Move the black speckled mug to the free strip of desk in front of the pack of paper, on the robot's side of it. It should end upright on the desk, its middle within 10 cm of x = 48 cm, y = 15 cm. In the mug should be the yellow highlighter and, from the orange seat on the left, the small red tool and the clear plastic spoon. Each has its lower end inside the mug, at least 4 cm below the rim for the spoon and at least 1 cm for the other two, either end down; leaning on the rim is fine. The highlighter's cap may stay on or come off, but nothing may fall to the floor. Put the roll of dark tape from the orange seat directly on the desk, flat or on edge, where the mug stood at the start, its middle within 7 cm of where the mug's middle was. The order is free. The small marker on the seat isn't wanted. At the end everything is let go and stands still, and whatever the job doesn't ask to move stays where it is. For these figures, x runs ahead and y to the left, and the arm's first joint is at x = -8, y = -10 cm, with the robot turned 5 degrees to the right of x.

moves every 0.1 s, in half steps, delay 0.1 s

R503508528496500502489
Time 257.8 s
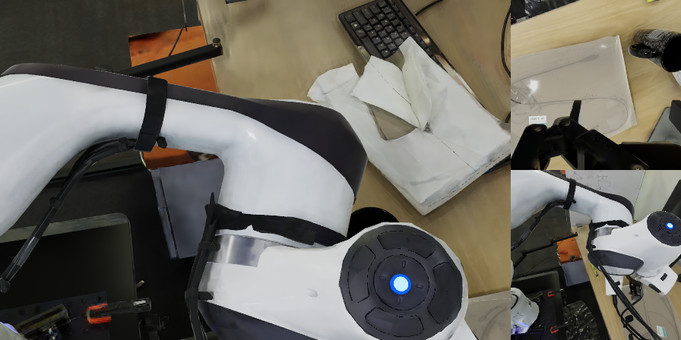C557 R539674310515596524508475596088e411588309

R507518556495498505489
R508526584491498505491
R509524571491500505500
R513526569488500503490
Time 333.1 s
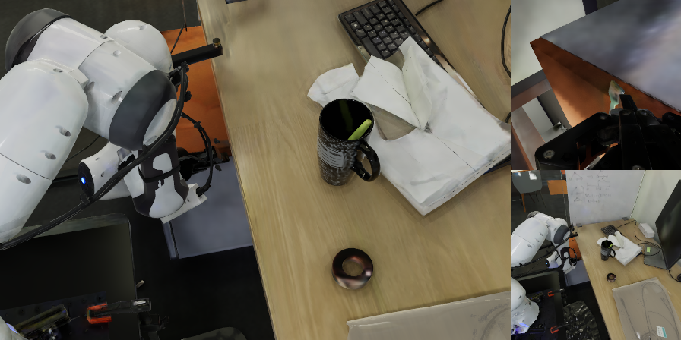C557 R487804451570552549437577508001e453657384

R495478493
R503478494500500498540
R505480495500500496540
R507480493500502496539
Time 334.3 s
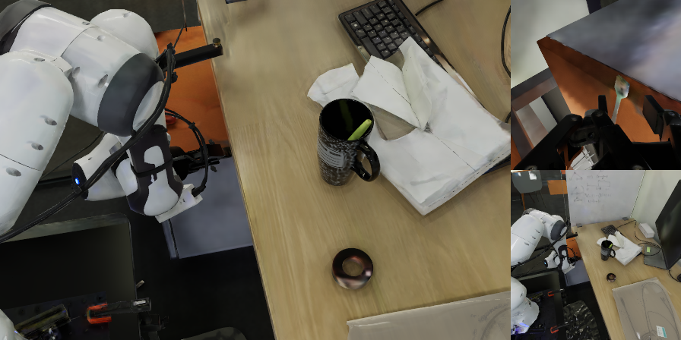C557 R486800450571551549438578510043e450654385

R500506500
R500506500
R500506500
R500506500
R500506502
R500506502
R500504502
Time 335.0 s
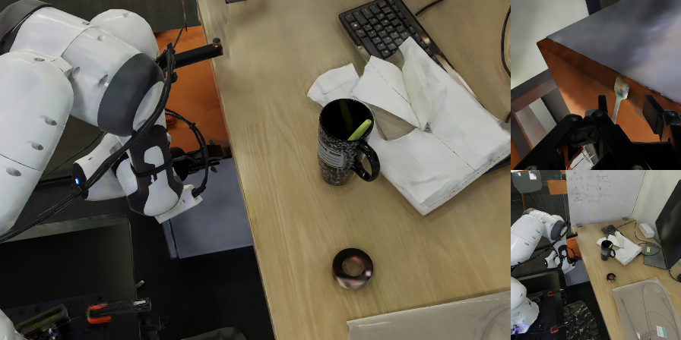C557 R486801450571551549437577510043e450654385

R502504502
R502504502
R502504502
R502504502
R502504502
R502504502
R500504502
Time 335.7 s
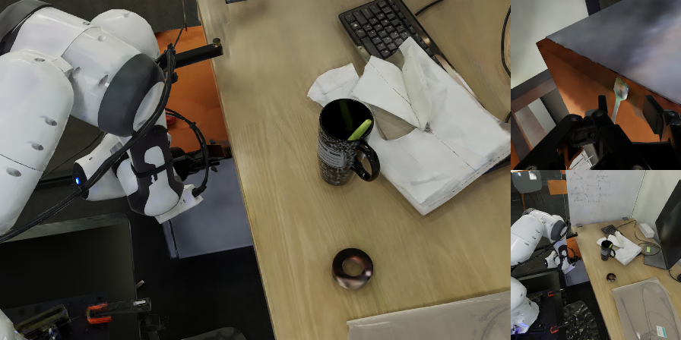C557 R487801450571551549437577509043e450654385

R498504502
R498502502
hold
hold
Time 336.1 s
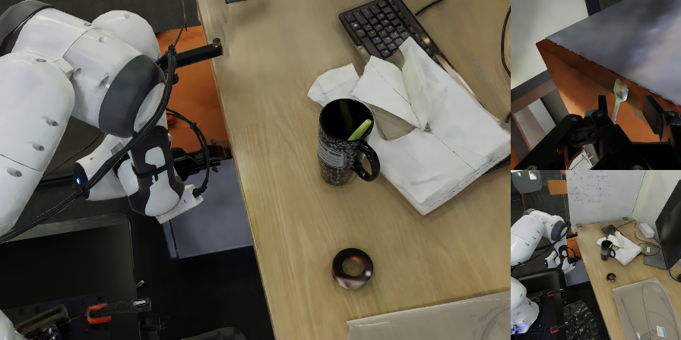C557 R487801450571552548437577509043e450654385

hold
hold
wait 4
R513514508
R527530519
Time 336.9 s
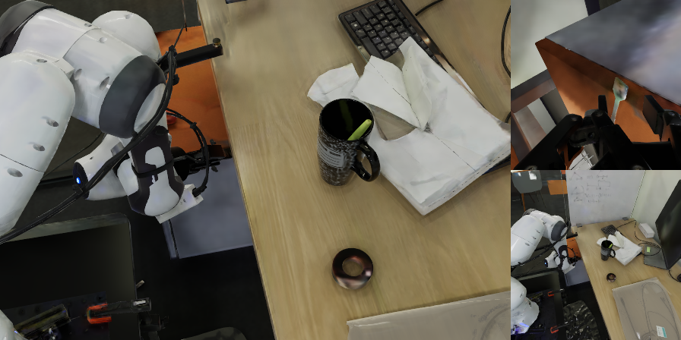C557 R487801450571552549437577509043e450655385

R537540526500500498500
R540544527
R537542526
R525532519e489538511
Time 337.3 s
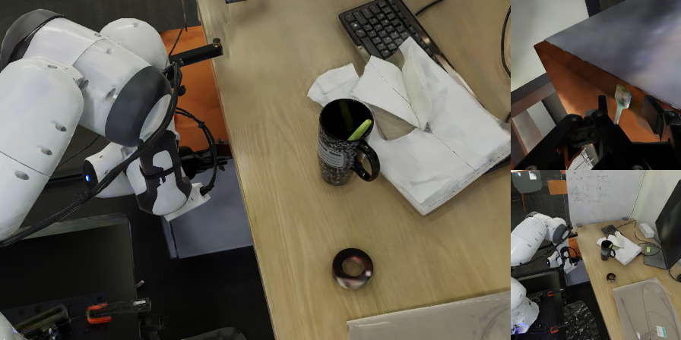C557 R492806453572551547438578510043e452660385

R521526520e483530512
R518520518
R517514520
R513514521
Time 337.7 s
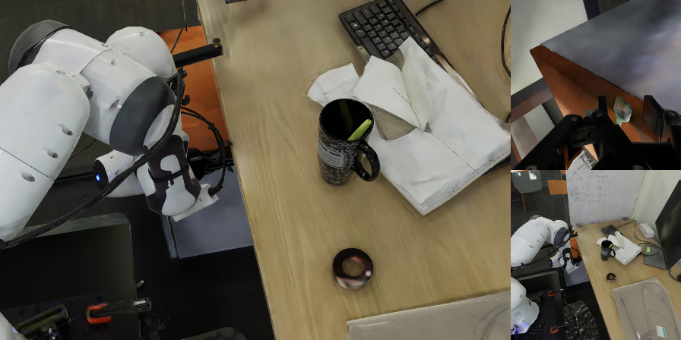C557 R495809454572552547437577510043e452664385

R510512517
R506510513
R501506510
R499504508
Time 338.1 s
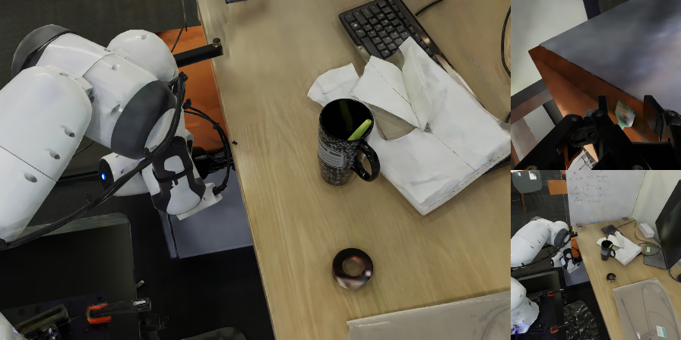C557 R496810456572552547437577511043e452665385

R497502508
R497500508500496496480
R497498508500496498480
R497494506502498498465
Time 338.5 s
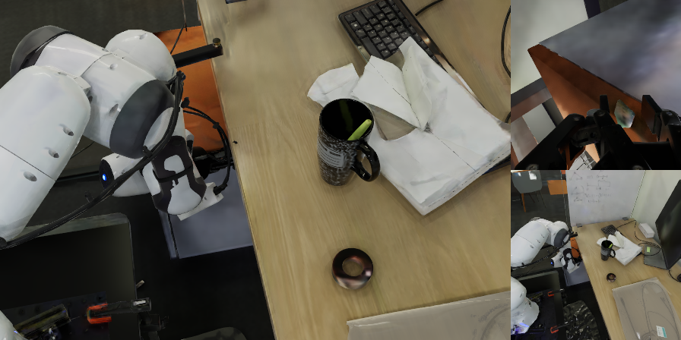C557 R496810456571551548438578509029e451666386

R500490502502500500475e479490511
R502488498502502500481e483488508
R501488496502502502491
R497490494
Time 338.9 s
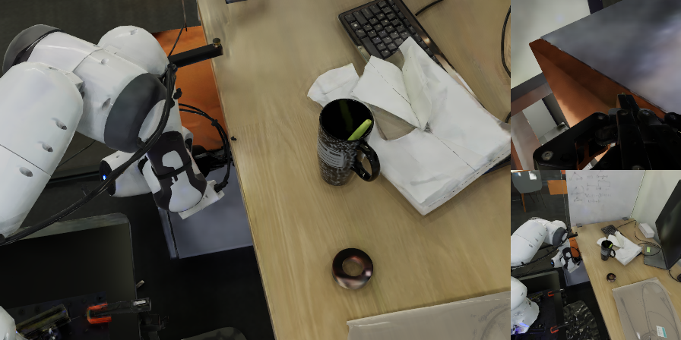C557 R497809458571550549439579508003e449666387

R495494493
R497494492
R497494492
R497494492
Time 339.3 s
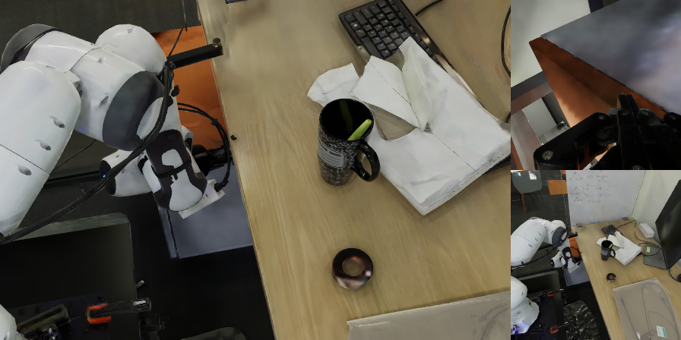C557 R496809458571550549439579508003e449666387

R497494492
R497492492
R497492492
R499492492
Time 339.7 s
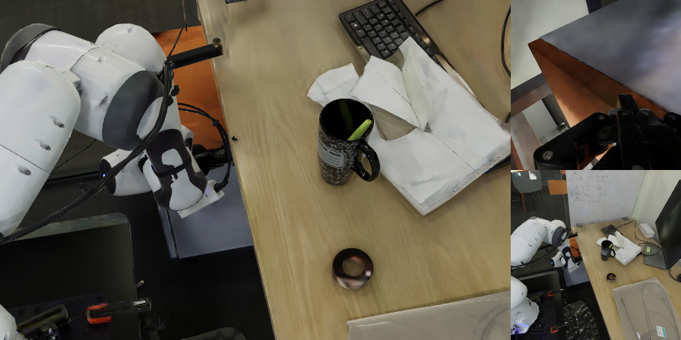C557 R496809457571551548438578509003e449665387

R499492494
R501494496
R502494498
R502496500
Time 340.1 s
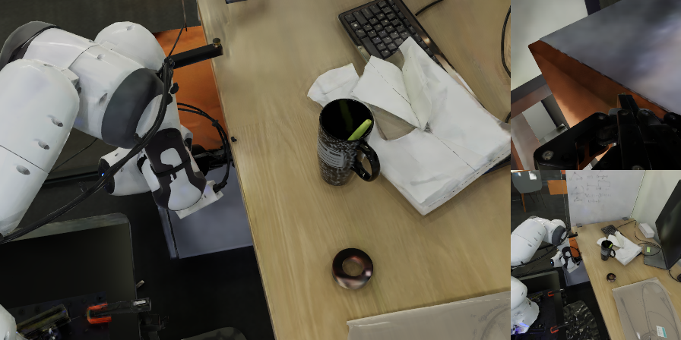C557 R496809457571551548438578509003e449664387

hold
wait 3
R494476497
R487450490
R467422476498500498498
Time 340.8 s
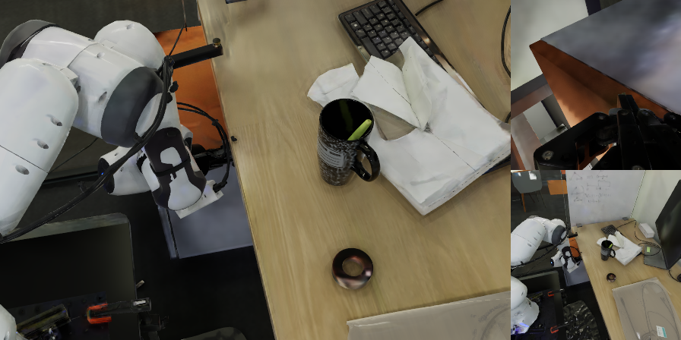C557 R496808456571551548438578509003e448662387

R449402464494498499498
R442392459486496498498
R444388455477492497498
R452392458471490496498
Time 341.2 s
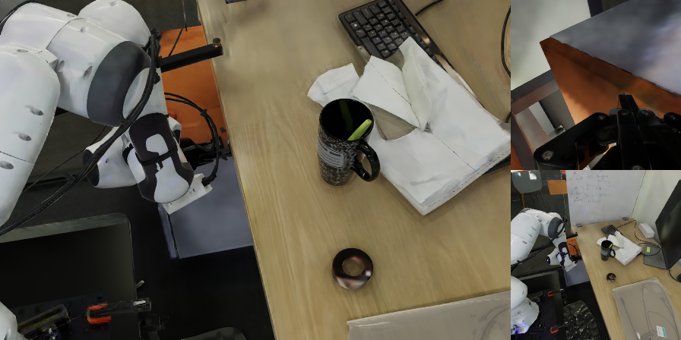C557 R489795452571553546438578506003e445649386

R459400461468490498498
R465408464468490498498
R468414468468488500498
R468416470466488500498
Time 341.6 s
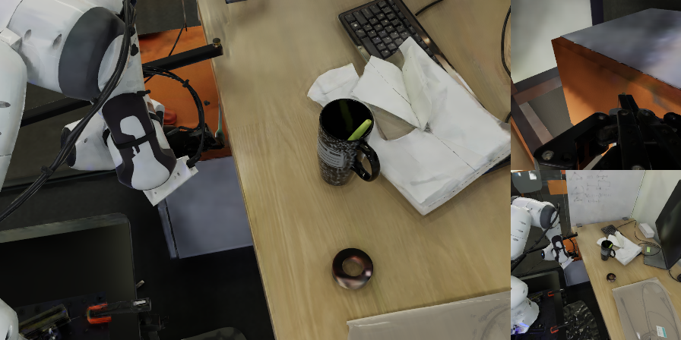C557 R484782446571558540439579493003e441634382

R470416469466486498498
R470410471464486499498
R470406471464484499498
R470398469460484499498
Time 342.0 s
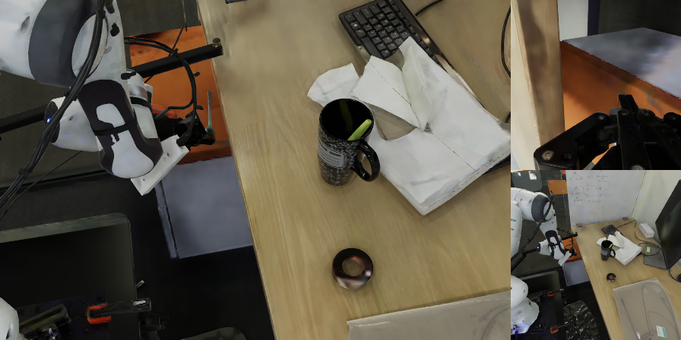C557 R480771441569564532440576477003e437622375

R470390468457482497498
R475376465455482498498
R479364462454482500498
R489354461456482500498
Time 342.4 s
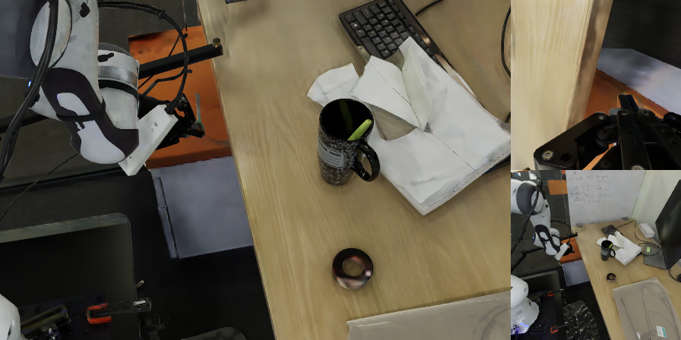C557 R476756436568570521441570459003e431610366

R499348462456482501498
R513348462462484501498
R524352465464484502498
R538358467470486504498
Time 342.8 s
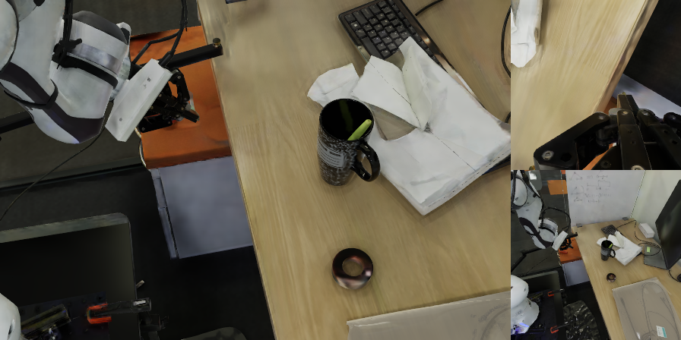C557 R477736430567574509443559443003e425598351

R552362467472490503498
R568364467474492501498
R577364470476494501498
R587364473480496502498
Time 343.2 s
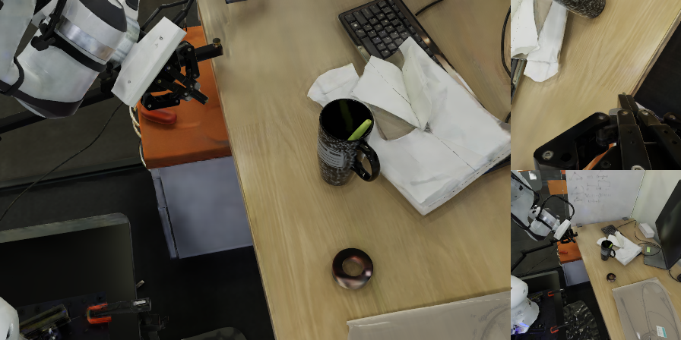C557 R484717425565576501442550436003e420592337

R596366478484498502498
R609366484486498502498
R616368490486498502498
R620374491482496504498
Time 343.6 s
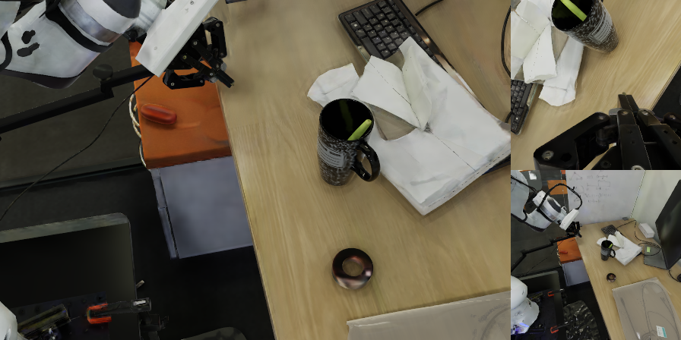C557 R497699420563578495439545435003e417590328

R624378493480494504498
R630386492478490505498
R634392491476486505498
R628410490472482505498
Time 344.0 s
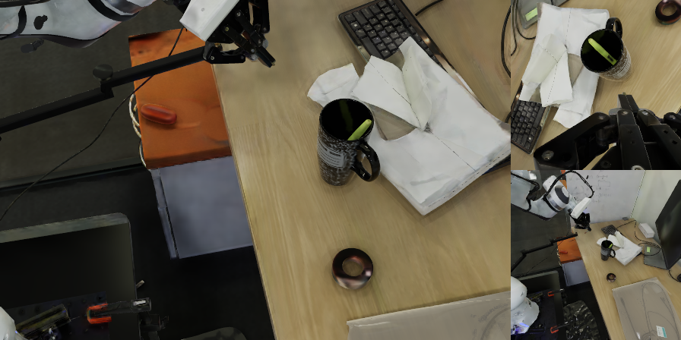C557 R513683416560579490439538431003e418589325

R620430493470480506498
R609448499470480506498
R609468500467474506498
R609480500465470506498
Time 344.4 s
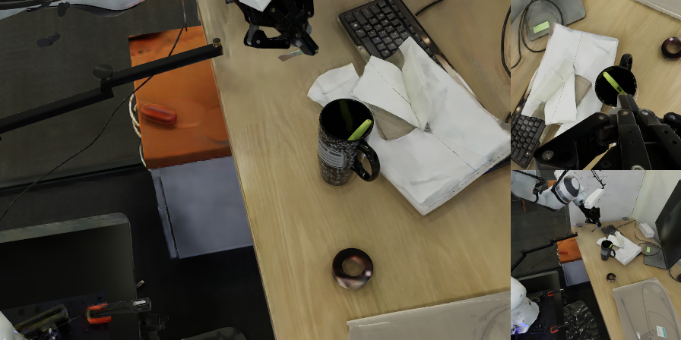C557 R526674411559580486444527422003e421590327

R591490505470476504498
R585494503472476503498
R579494504474476505498
R575492505474476505498
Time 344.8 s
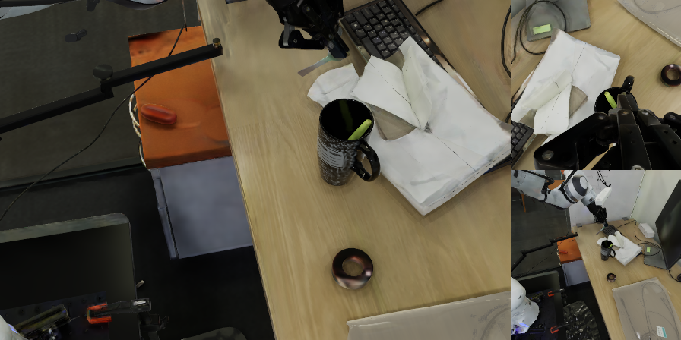C557 R535674409559579483453516413003e424591330

R565490506480482502498
R560492509482484502498
R554492509484486502498
R552492510484488502498
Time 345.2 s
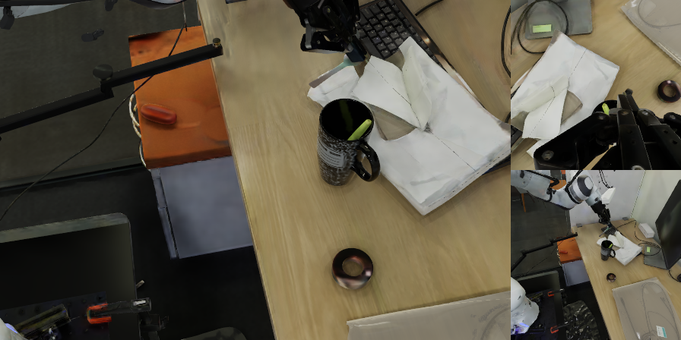C557 R540674407558579481459509409003e426592332

R551492508484488502498
R551494508486488502498
R549494508486488502498
R549494508486488502498
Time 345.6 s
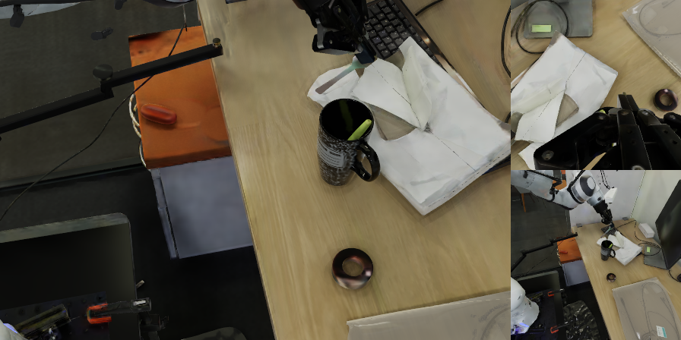C557 R543674407558579480463504407003e428592333

R544494511490490501498
R540494511492492501498
R534494514494494501498
R532494514494496501498
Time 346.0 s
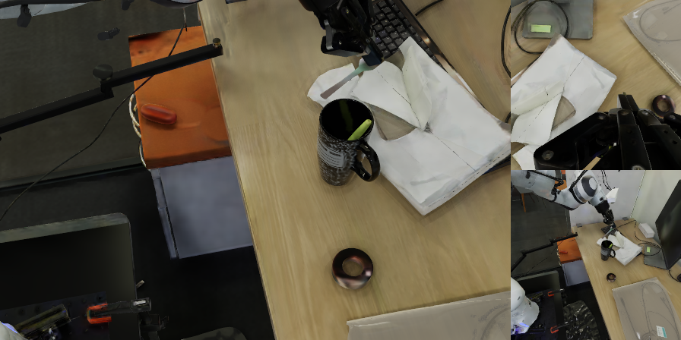C557 R545674406558578479465502406003e429593334

R530494514494496499498
R530494514494496499498
R526494513
R520494512
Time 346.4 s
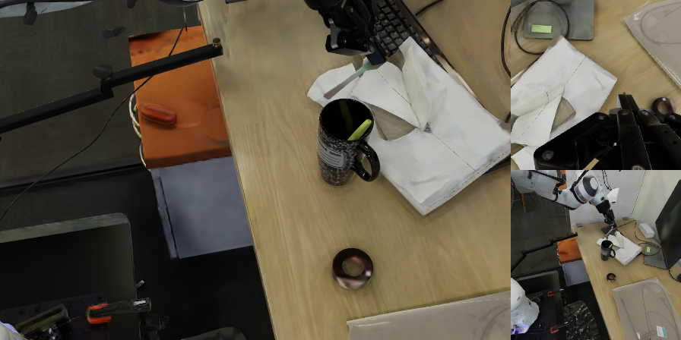C557 R547674407559578479466500406003e430593335

R511494509
R503494506
R498496500
R496496499
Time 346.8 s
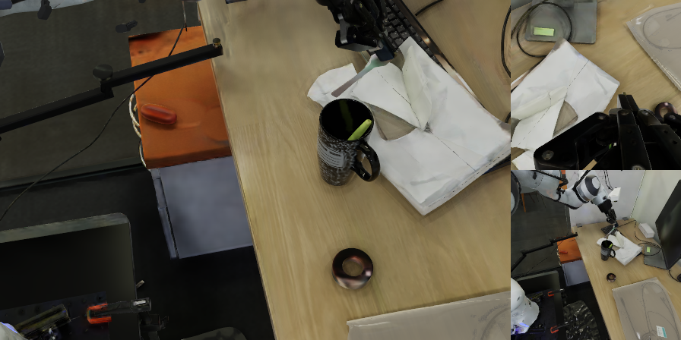C557 R549673408559578478466499406003e432594337

R496498497
R495498495
R495498495
R497498494
R495498495
R496498497
R496498497
R496498497
R496500497
R496502497
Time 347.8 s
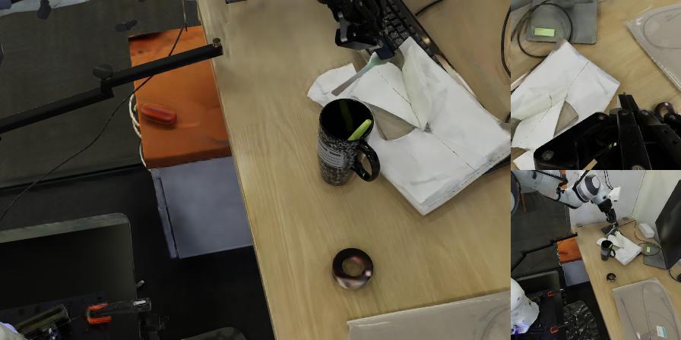C557 R549673408559578478466499406003e431594337

R496502497
hold
hold
hold
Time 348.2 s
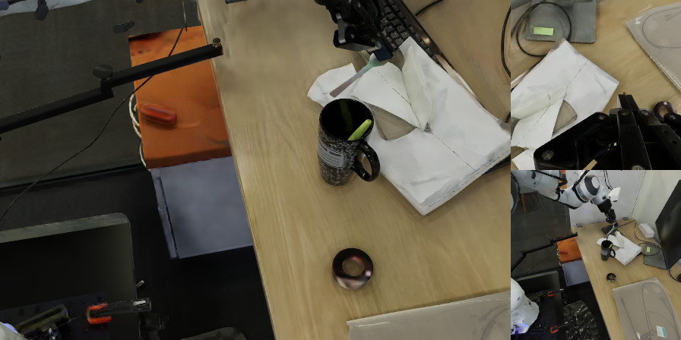C557 R549673408559578478466499406003e431594337

hold
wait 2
R513522490499500492498
R524546479498502484498
R518574482500502486498
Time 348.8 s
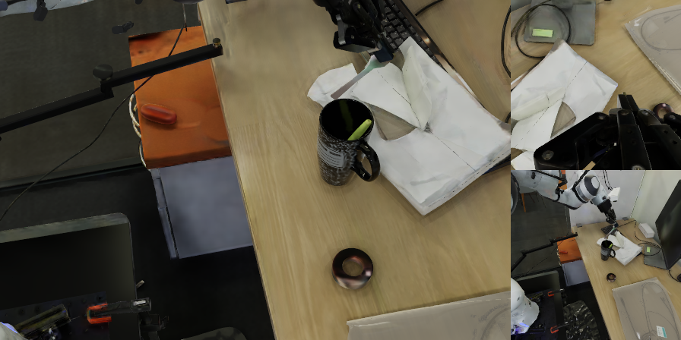C557 R549674406561575477466498406003e431594337

R511596491501500492498
R508580501
R507582507
R507584511
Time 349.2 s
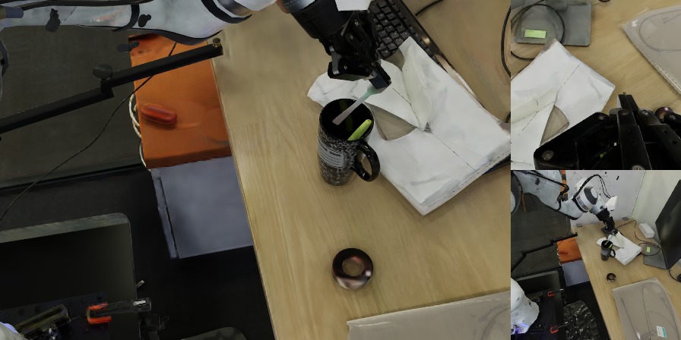C557 R549686404564573475466498406003e433595338

R509568509
R509574509
R509572509
R509570509
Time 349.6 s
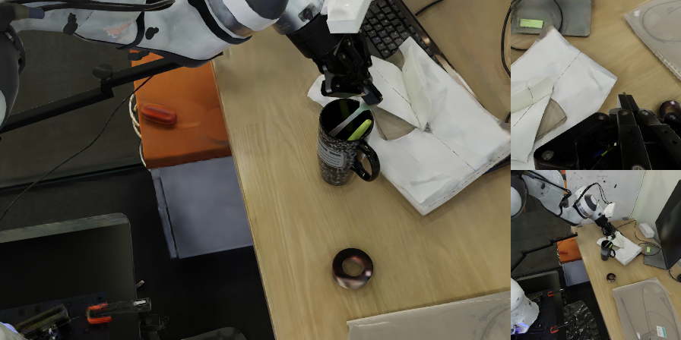C557 R547695404564573476466498406003e435596340

R511554509
R513546508
R513540508
R513538506
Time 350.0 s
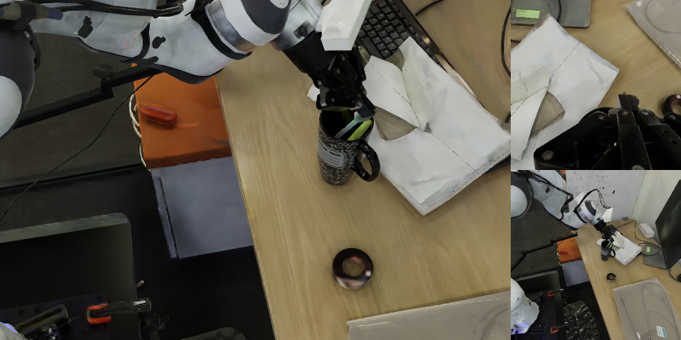C557 R546702405564573476466498406003e436597343

R513536506
R513534506
R513532506
R513530506
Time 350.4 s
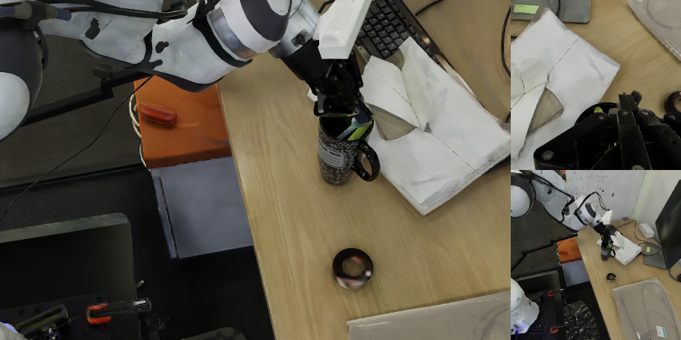C557 R546706405564573476466498406003e437598344

R513530506
R515526506
R515520506
R517516506
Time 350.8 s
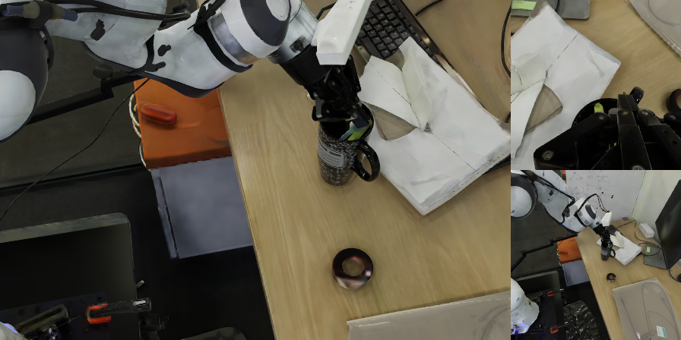C557 R546709405564573476466498406003e438599345

R515512508
R515512508
R515510506
R513506506
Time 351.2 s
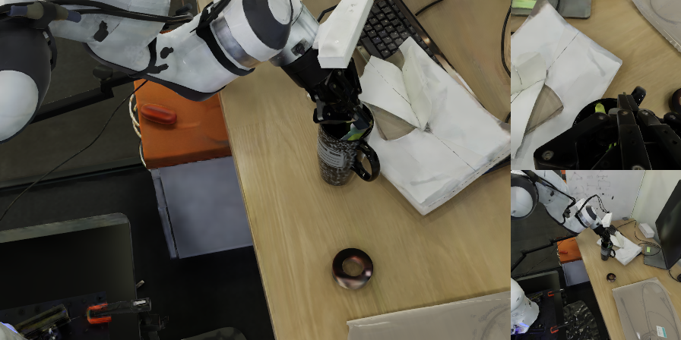C557 R546710405564574477466500406003e439599345

R509500507502500498518
R507496509502500498518
R503496508500500498515
R500498504500500500506
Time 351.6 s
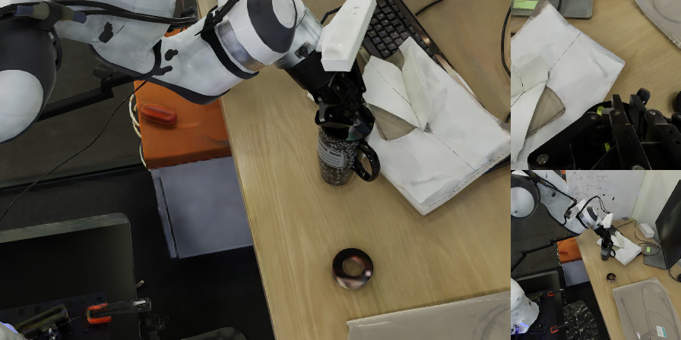C557 R548710405564573477466501406021e439600346

hold
hold
hold
hold
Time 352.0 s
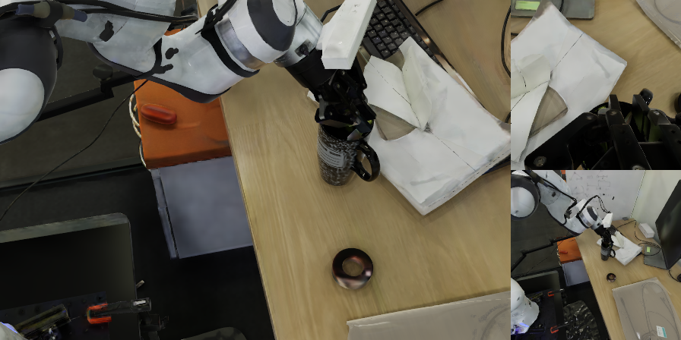C557 R548710406564573478466501406021e439600346

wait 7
R490470501
R480440504
R457422511502504502500
R434410516506506503500
R412444519511510507500
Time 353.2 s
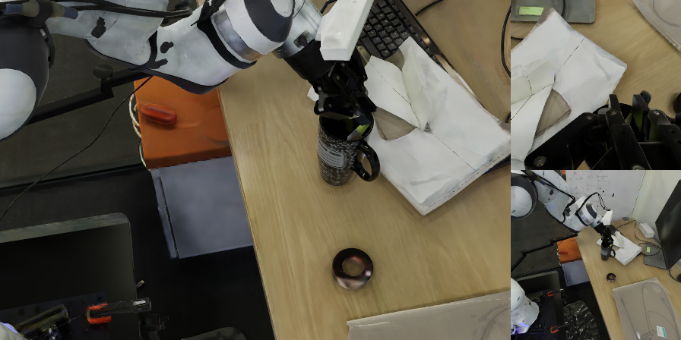C557 R546703408565573478465503407021e437598344

R399482517515512510500
R392518509518516512500
R392538505520518512500
R394544505520520512500
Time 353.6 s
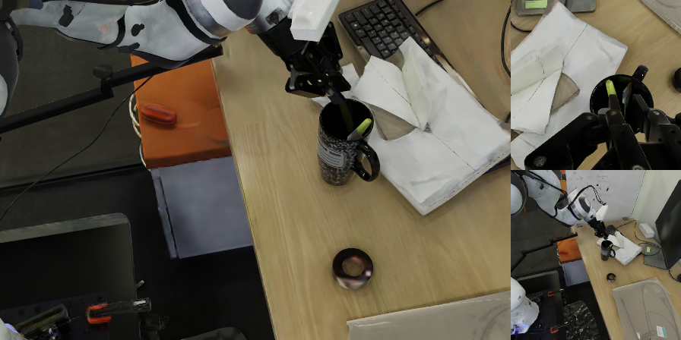C557 R534702413561577480459509409021e432596342

R400540506521518509500
R401540510523518509500
R401538512525518509500
R403538514526518511500
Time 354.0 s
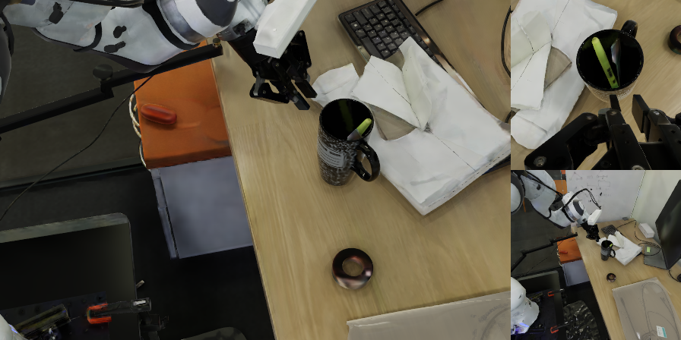C557 R521710416556581482451515414021e430595342

R403538514526518511507
R403540514526518511507
R401540514525518509505
R399542515526518511507
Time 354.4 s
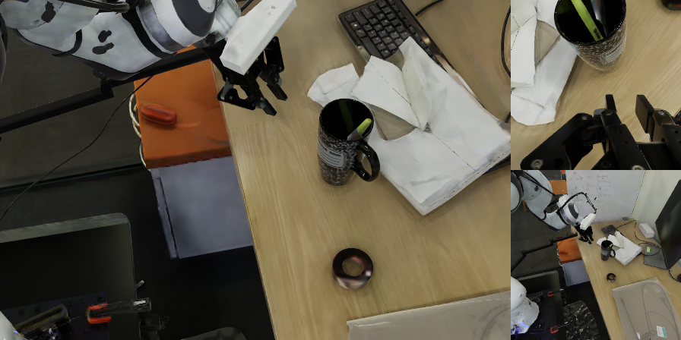C557 R511716419552584486444521420028e429595342

R399542517528518511507
R401544516528520511506
R403546514526520511507
R403548514524520513507
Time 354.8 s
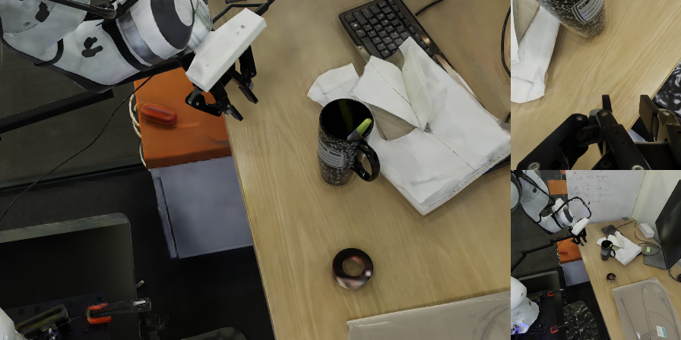C557 R496725423547588492435529430035e428595343

R405550516524518513507
R431538511518514512500
R433542510516514512507
R431548515516514514507
